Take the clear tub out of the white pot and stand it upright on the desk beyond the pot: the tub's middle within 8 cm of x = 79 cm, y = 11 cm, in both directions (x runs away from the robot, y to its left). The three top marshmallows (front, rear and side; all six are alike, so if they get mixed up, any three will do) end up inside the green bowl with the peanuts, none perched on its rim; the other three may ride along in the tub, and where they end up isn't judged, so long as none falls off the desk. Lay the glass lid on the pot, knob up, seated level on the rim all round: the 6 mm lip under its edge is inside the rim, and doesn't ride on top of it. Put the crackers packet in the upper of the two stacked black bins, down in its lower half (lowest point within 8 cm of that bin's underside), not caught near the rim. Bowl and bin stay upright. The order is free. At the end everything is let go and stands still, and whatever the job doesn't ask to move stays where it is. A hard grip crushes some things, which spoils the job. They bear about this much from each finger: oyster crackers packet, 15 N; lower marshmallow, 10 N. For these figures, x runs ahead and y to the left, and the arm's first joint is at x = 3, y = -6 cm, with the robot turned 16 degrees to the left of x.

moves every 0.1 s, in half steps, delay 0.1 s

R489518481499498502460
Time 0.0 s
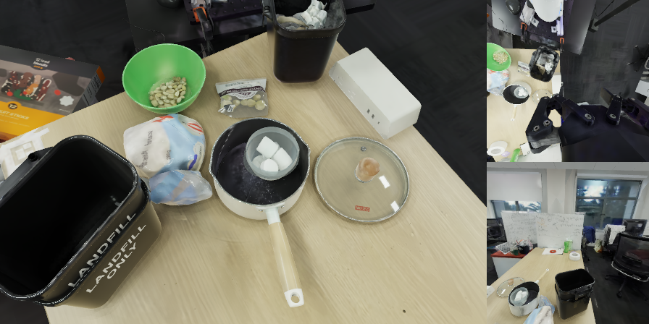C563 R553548398523597512583474549088e480490496

R477536462498494503460
R466552442497492505460
R457562430496488507461
R455566426494488506471
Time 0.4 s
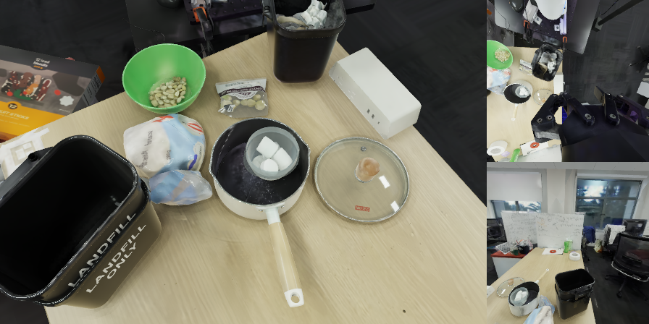C563 R550553394521597512583476551059e481489494

R466546445494490506481
R465546447494490506491
R463546443494490506500
R457554434494488506500
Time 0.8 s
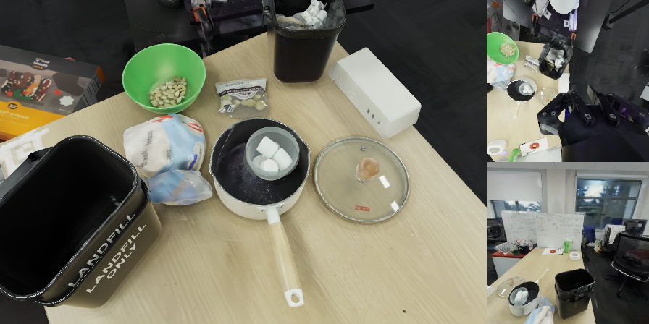C563 R545562385518598511581479555035e484486487

R464542448495492504500
R464546446496490507500
R462548440494490506500
R456554431493488507500
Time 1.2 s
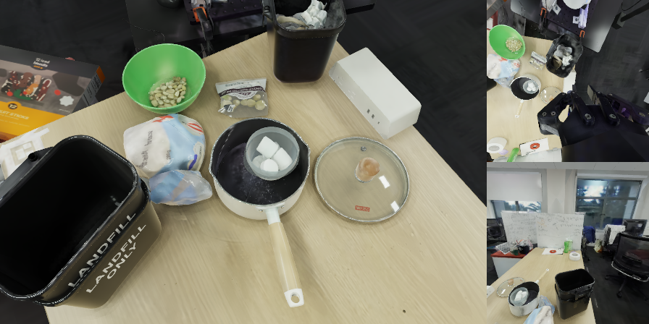C563 R541568378516598510579482558035e486484483

R464542446494490506500
R462546445496490507500
R461548442496490507500
R458554432494488506500
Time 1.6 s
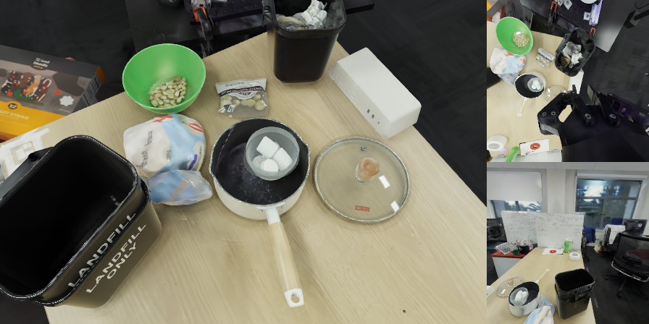C563 R536576371513599508577485562035e489483476

R465540444497490505500
R464542441496490507500
R461544435496488507500
R458548425493488507500
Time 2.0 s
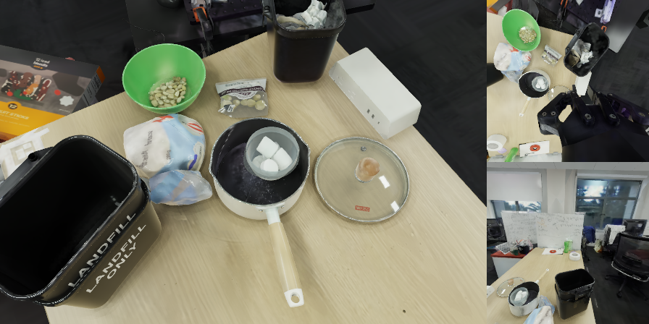C563 R531584364510599507575488565035e491482469

R465536440496490507500
R463540436496490507500
R463542431496488507500
R457550422493488507500
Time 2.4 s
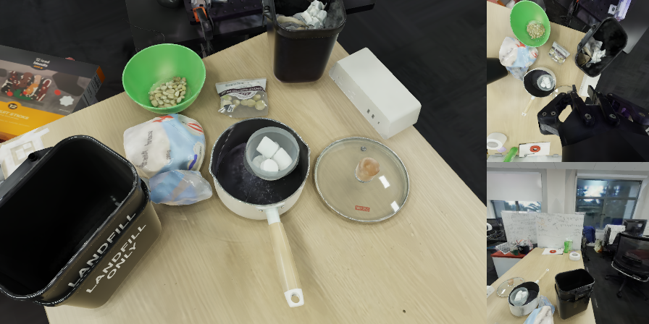C563 R527591356508600505573491568035e494482462

R465538437496490507500
R463542436496490507500
R462544433496488507500
R456550424495488508500
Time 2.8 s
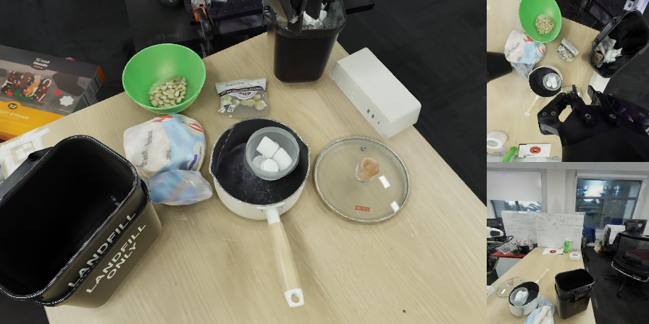C563 R522598349505600503570494571035e497483454

R463540438496490507500
R466546438496490507500
R470554436496490507500
R469562430496488507500
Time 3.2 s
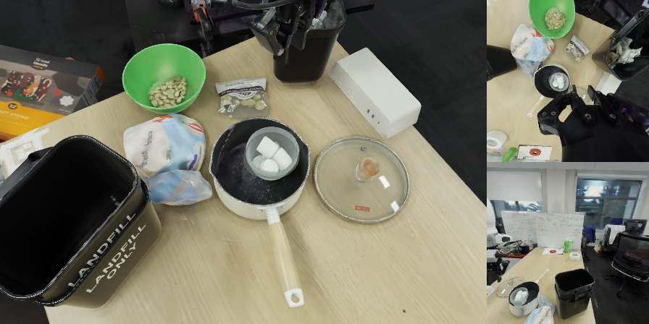C563 R517605341503600502567497574035e500484445

R475550443497492505500
R478552445498494503500
R485550450
R488548452
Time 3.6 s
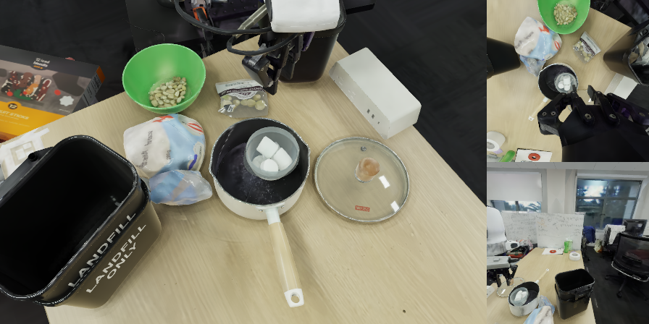C563 R514614335499600501565500576035e503487436

R490544456
R493538460
R494524468
R497518472
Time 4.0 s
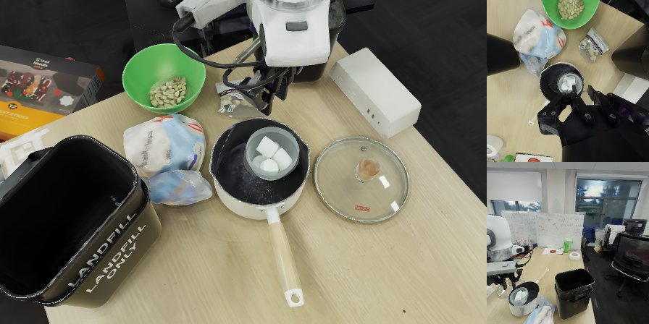C563 R513621331499600501565500576035e505490430

R497514475
R499514476
R499514476
R501516477
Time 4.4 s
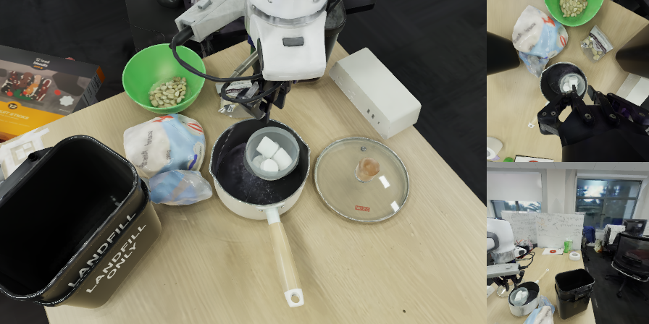C563 R512624329498600501565500576035e506492427

R501516477
R501512479
R503506481
R502502482
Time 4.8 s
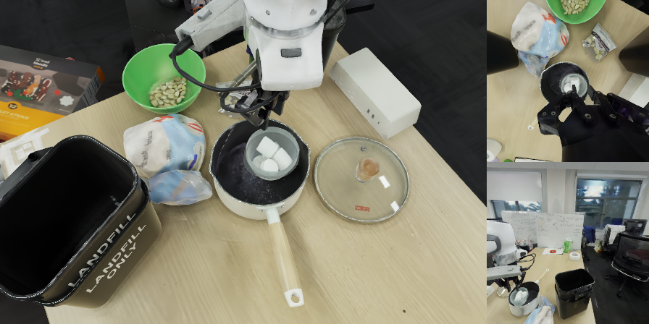C563 R512627328498600501565501576035e507493425

R504498483
R503498485
R504498486
R502498489
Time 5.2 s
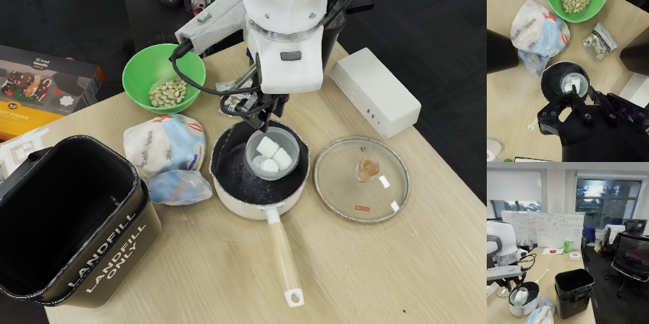C563 R512627327499600500564500577035e507493424

R500500493
R500500496
hold
hold
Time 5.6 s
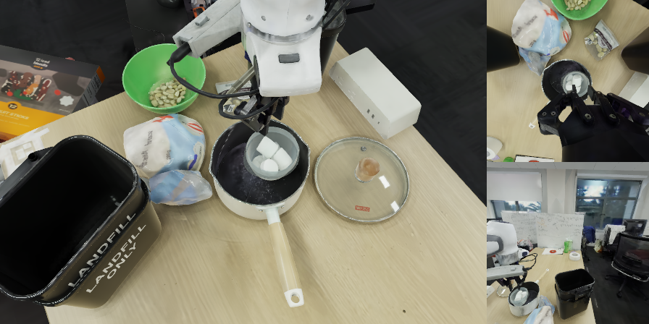C563 R512627326500600500564500577035e507494423

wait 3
R500522500500498500500
R498544499500496500500
R497564498500494500500
R495578497502492501500
R497570498502494501500
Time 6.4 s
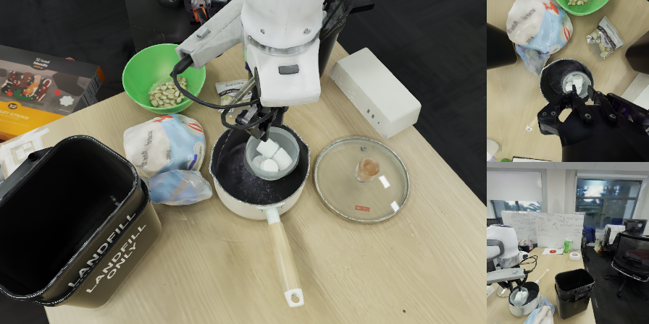C563 R512632326500600500562500578035e508496421

R498558496
R500544496
R500536496
R500534496
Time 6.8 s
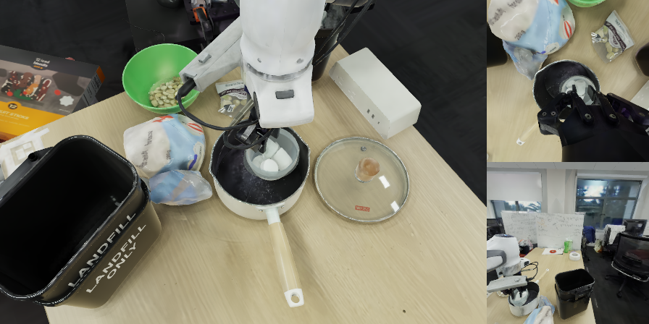C563 R512641326500600501561500579035e509500415

R500534496
R499524497
R499514497
R499504497
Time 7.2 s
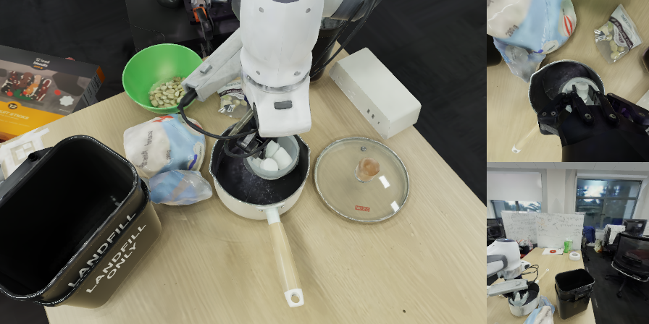C563 R511646326500600501561500579035e510502412

hold
R501498498498500499487
R500498500498500499487
R502498501500500500490
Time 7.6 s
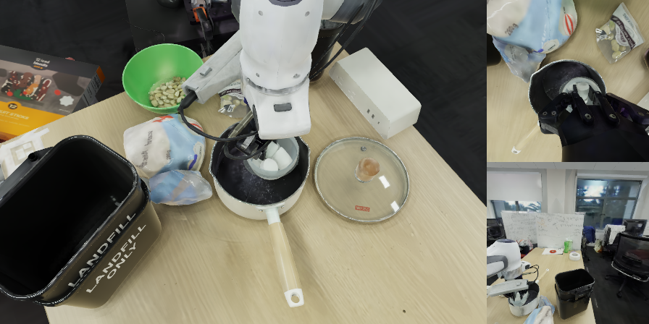C563 R512646325500600500561500579026e510502412

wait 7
R501474503
R502450501
R502418501
R500394504
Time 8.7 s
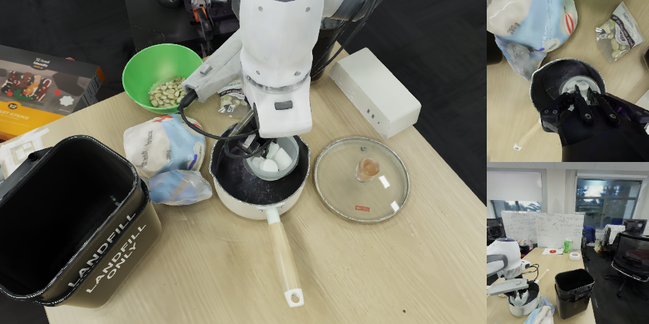C563 R512644325501600500561500579021e509501413

R496394507
R494404510
R492438512
R494466513
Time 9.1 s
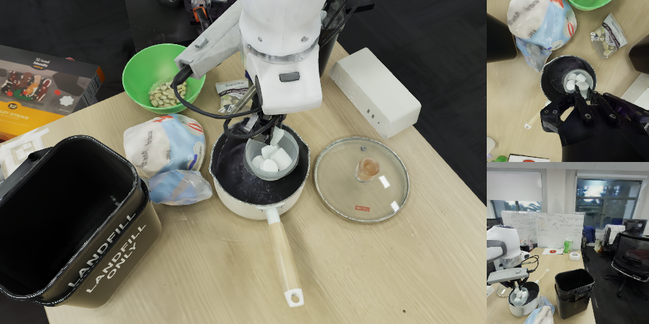C563 R513630323502600499560500580021e507496420

R494488513502504504500
R494498513502504504500
R494500513501504506500
R494498513501504506500
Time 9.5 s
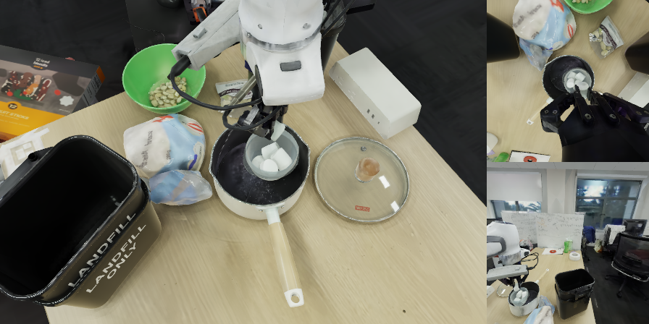C563 R513627324502600499560499580021e506495422

R495498511
R497496508
R497496505
R498494503
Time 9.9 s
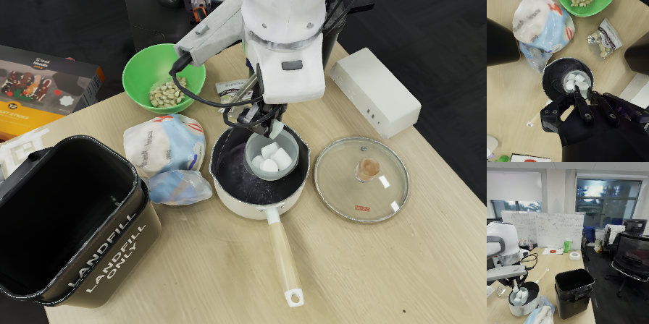C563 R512628325500600500561500579021e507495422

R499496502
hold
hold
hold
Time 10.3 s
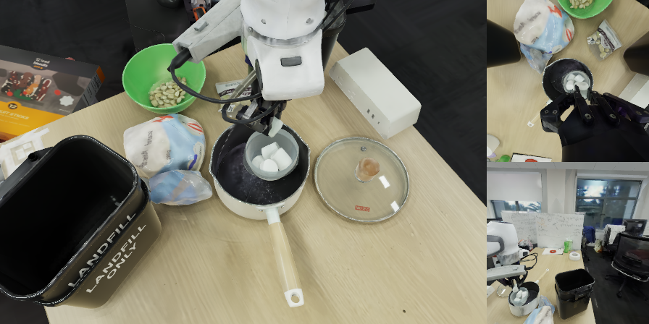C563 R512627325500600499561501579021e507494423

hold
R478498516
R453492532
R432490547
R422486555
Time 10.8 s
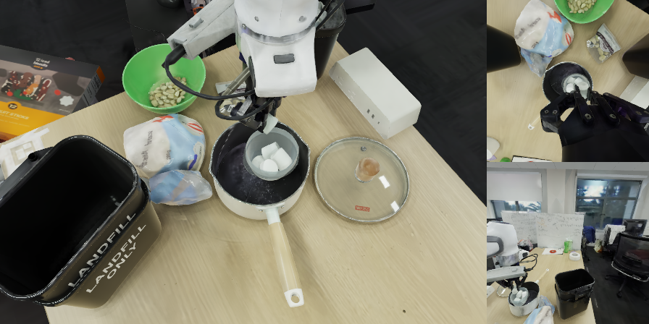C563 R509627328499600500562500578021e506493424

R418484557
R441486540497494498500
R441488540497494498500
R438492541495494497500
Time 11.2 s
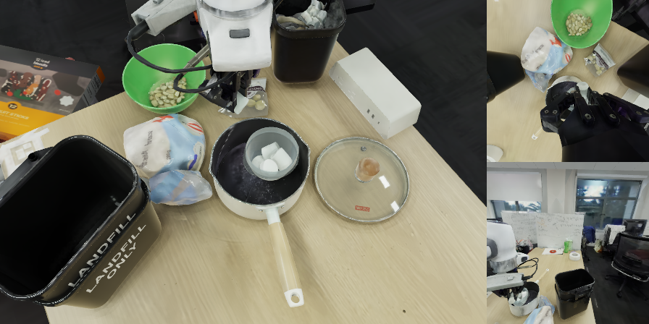C563 R498625336499600502563499578021e502490430

R428496546495494497500
R441496533494494498500
R437496535494494498500
R436498537494494498500
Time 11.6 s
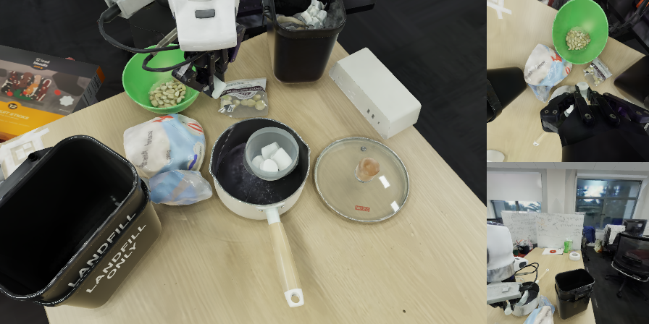C563 R489625343499600503563498578021e498488434

R426500545494494498500
R439500532494494498500
R438504534494494498500
R435508534493494500500
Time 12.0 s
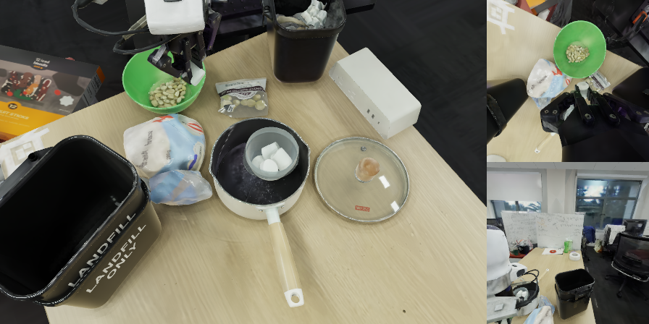C563 R479626350500600503563498578021e495486438

R425514542493494500500
R440512530493494500500
R444526528493494500500
R446540525493494500500
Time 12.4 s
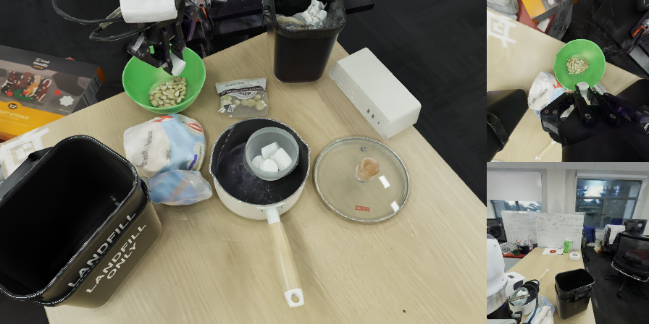C563 R471628356500600503563498578021e493486440

R441554526494496501500
R451546516
R460558507
R468562498496496500500
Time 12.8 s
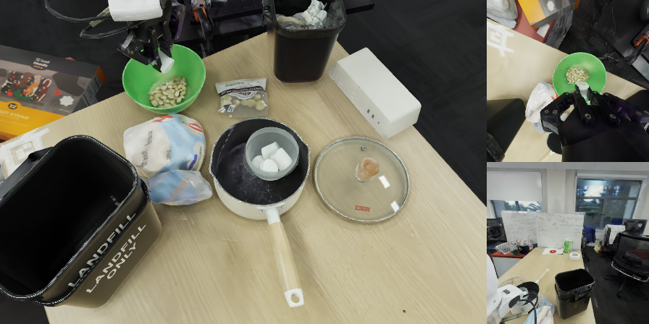C563 R465634362500600502562498578021e492486438

R471566493496496500500
R474564493
R475558491
R480540487
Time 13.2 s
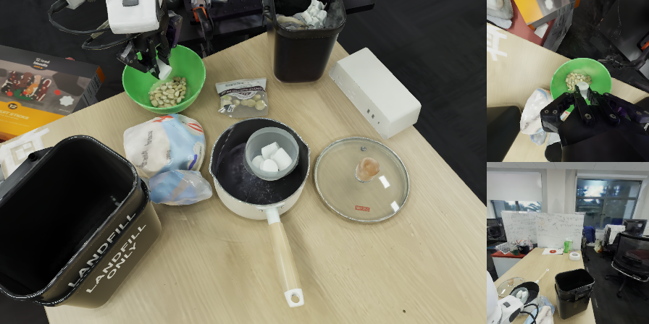C563 R462642364500600502562498579021e492489432

R481534485
R481528481494498501500
R482528479494498501500
R481528481
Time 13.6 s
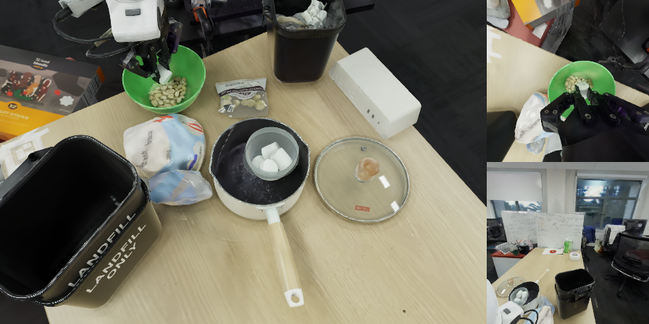C563 R462646365500600502562498579021e492491428

R481530481
R481530481
R482528479
R482522479
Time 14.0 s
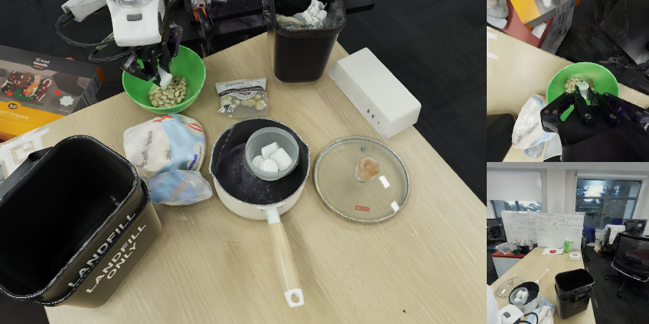C563 R461649365500600502562498579021e492492426

R484516478
R484512478
R484510478496498500500
R486510481
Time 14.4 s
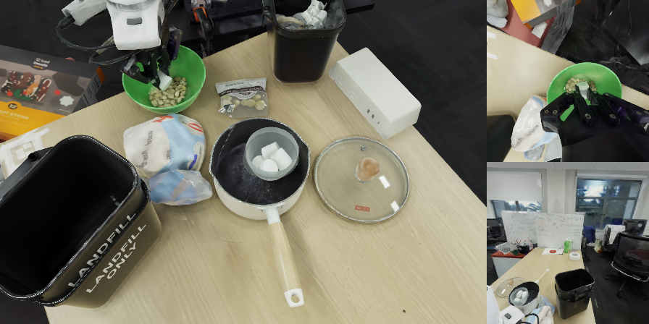C563 R461650365500600501562499579021e492493424

R490508489
R496506495
hold
hold
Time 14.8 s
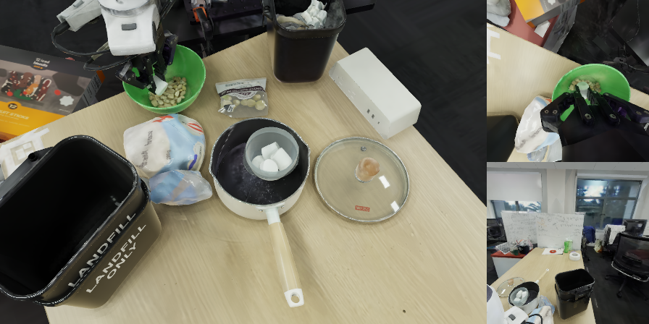C563 R459651363500600501561500579021e491494422

R502496501
R502496501
R502496501
R502496501
R502496501
R502496501
R502496501
R502496501
R502496501
R502496501
R502496501
hold
R502498504
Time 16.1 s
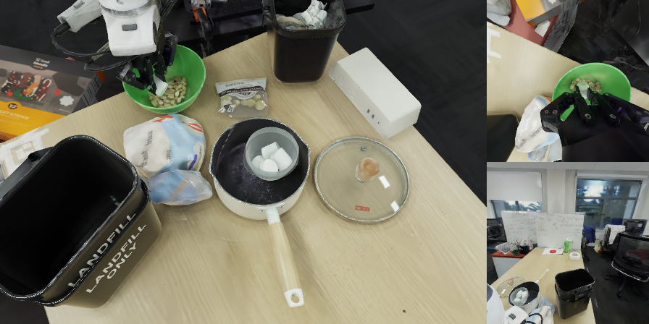C563 R459651362500600500561500579021e491494422

R501500506
R501500506
R501500506
R501500506500500500514
R501500503500500500514
R501500503500500500511
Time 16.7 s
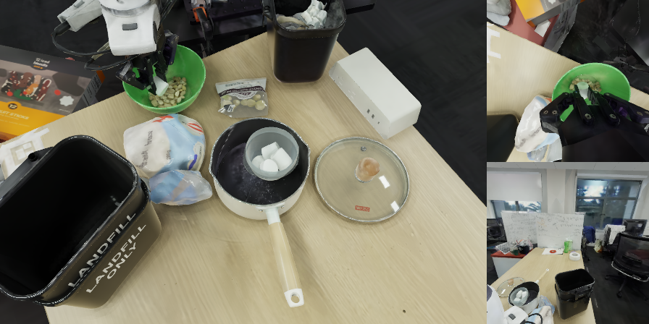C563 R459651363500600500561500579029e491494422

hold
hold
hold
hold
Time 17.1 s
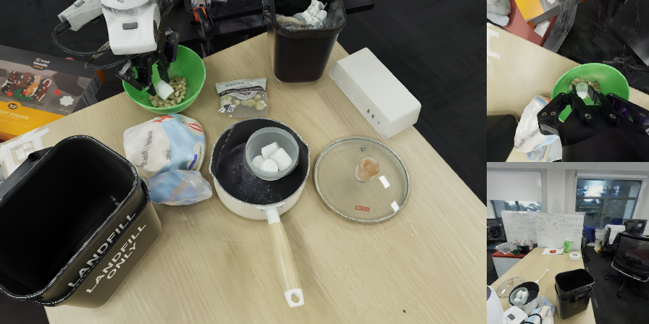C563 R459651363500600500561500579036e491494423

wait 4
R502474497
R506448494
R518412487500502500500
R532382483
R557378470501506498491
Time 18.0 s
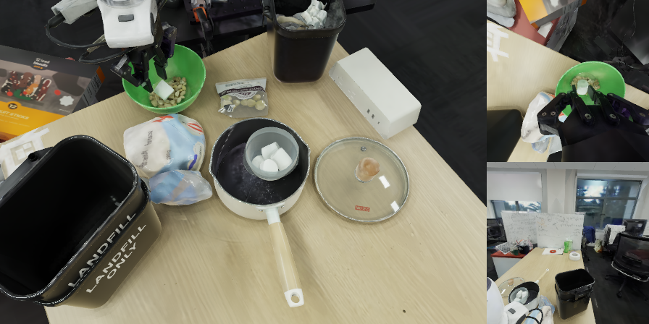C563 R460645361499600500561501580036e492491428

R578382460501510498491
R585416453501510498494
R582446446502510501500
R573472445503508502500
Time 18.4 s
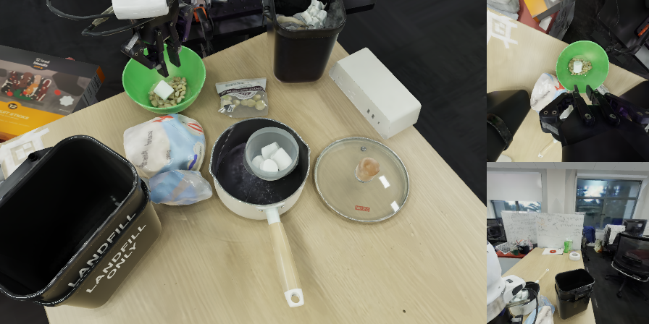C563 R471628355502600498563500578026e493486440

R570488443504508505500
R571496438506508506500
R567502436506508506500
R568508432506508506500
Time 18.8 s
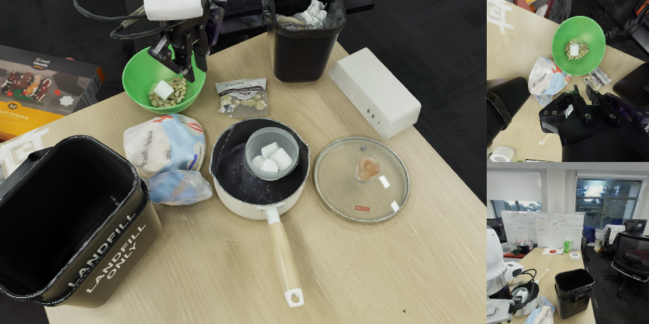C563 R483624348502600497566501575026e496485441

R569512430507508504500
R569516430507508504500
R573518428505508503500
R578518427505510503500
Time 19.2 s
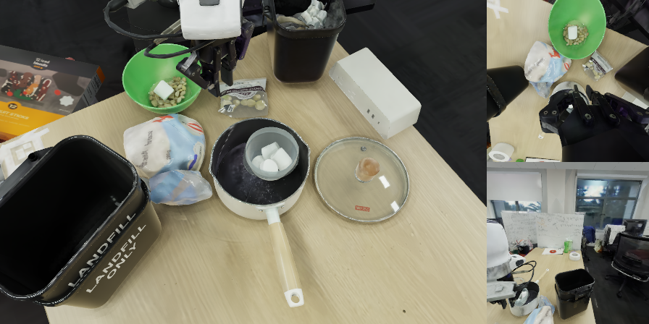C563 R494623340501600498567501574026e499487436

R577520428505510503500
R575520432506510502500
R566522438506508502500
R555522445506508502500
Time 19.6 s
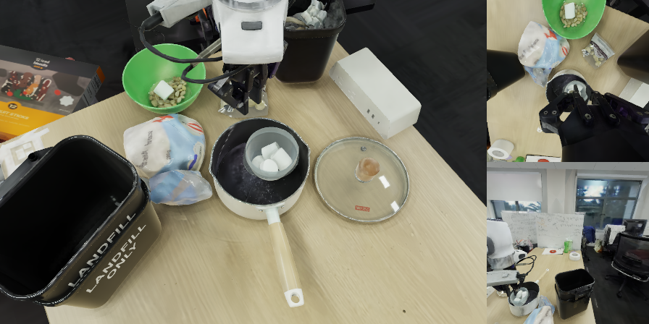C563 R505624332501600498569501572026e503490430

R545522453505508503500
R538522460503506502500
R528520471504506500500
R525518473504506500500
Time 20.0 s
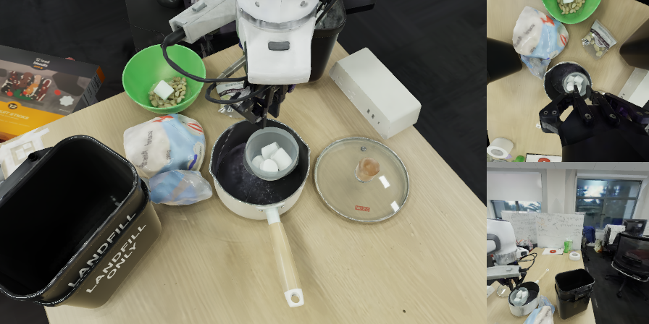C563 R511625327500600498570501571026e506492426

R522518476504506500500
R524516477504504500500
R527518477504504500500
R527518477506504502500
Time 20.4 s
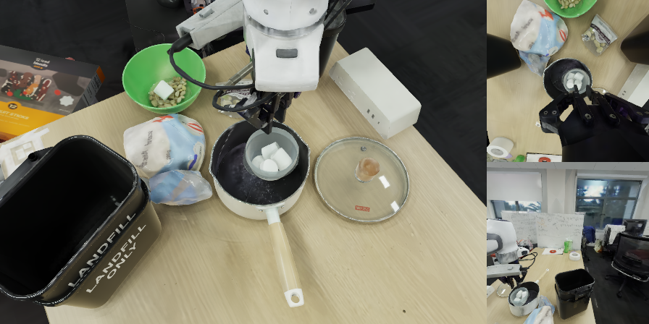C563 R513625325501600498571501570026e507493424

R527518477506504502500
R520518480503504502500
R515518484503504502500
R510518488503504502500
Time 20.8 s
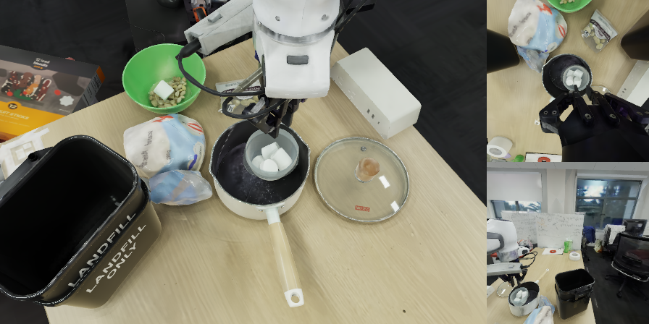C563 R515625323501600498571501570026e508494423

R509516489503504502500
R508516488503504502500
R508516488
R506516490
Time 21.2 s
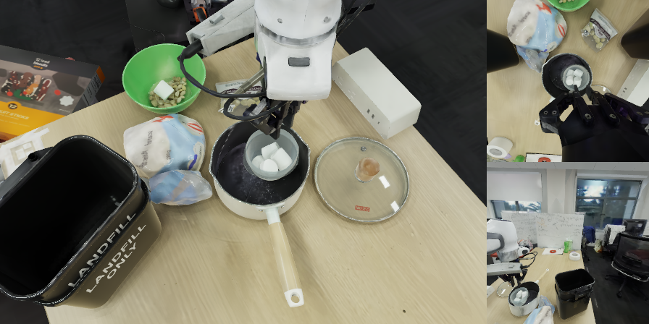C563 R516625323500600498572501570026e508495422

R505512492
R503506495
hold
R499496502
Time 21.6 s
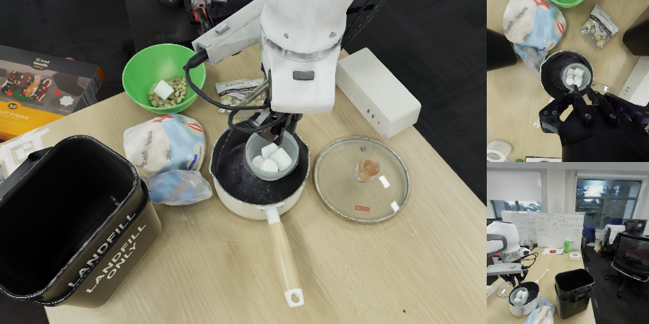C563 R517628321500600500572500569026e509496420

R498496503
R498496503
R497496505
R497496505
R497496505
R497496505
R497496505
R497496505
R497496505
R497498505
R497500505
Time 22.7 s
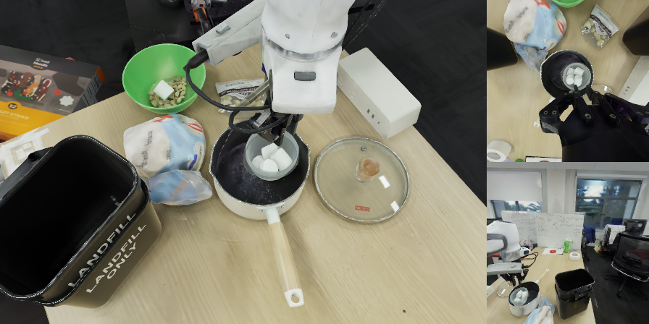C563 R517627321500600500572500569026e509496420

R498500503
hold
hold
hold
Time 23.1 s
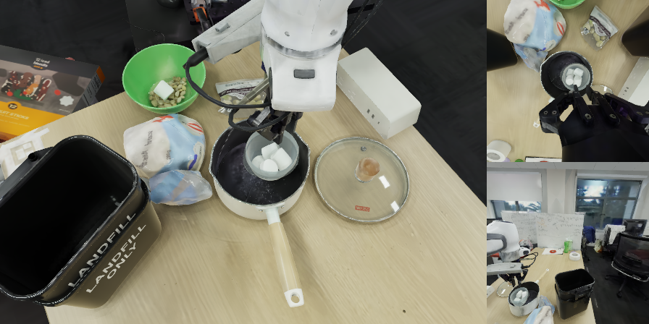C563 R517627322500600500572500569026e509496420

hold
R501530498
R503560499
R504578498
R507588493
R510582488
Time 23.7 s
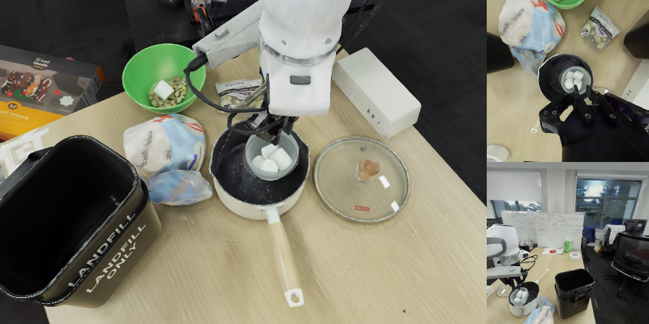C563 R516632323498600501572501569026e510497419

R510574485
R511564483
R509560482
R510544480499500494500
